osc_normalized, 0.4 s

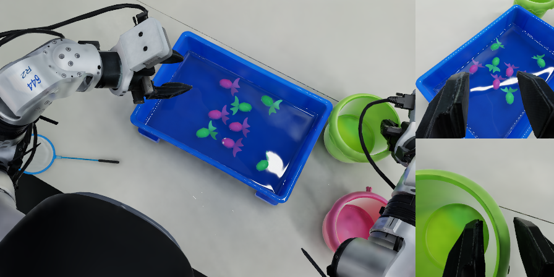R 419 -247 79, 57 19 -80, 29 -96 -2, 28. L 307 95 196, 54 -62 -56, -74 -67 2, 43. Camera 111 -44 744, 22 11 -97, 44 -90 0

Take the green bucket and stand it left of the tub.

[0.002, 0.003, 0.017, -0.003, -0.003, 0.001, 1.00, 0.000, 0.000, 0.000, 0.000, 0.000, 0.000, -0.07]
